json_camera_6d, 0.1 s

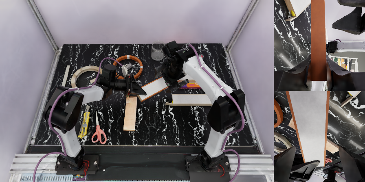R 127 -38 921, -7 30 95, 52 83 -22, 86. L 31 10 931, 97 5 23, 24 -35 -91, 22. Camera 949, -2 -52 -85
{"right": {"position": [0.127, -0.038, 0.921], "rotation": [0.853, -0.478, 0.207, 0.517, 0.827, -0.220], "gripper": 0.086}, "left": {"position": [0.031, 0.010, 0.931], "rotation": [-0.033, -0.936, 0.351, 0.236, -0.348, -0.907], "gripper": 0.022}}

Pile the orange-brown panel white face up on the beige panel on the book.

{"right": {"position": [0.120, -0.041, 0.936], "rotation": [0.847, -0.484, 0.220, 0.525, 0.829, -0.194], "gripper": 0.087}, "left": {"position": [0.031, 0.010, 0.931], "rotation": [-0.032, -0.936, 0.351, 0.235, -0.349, -0.907], "gripper": 0.000}}
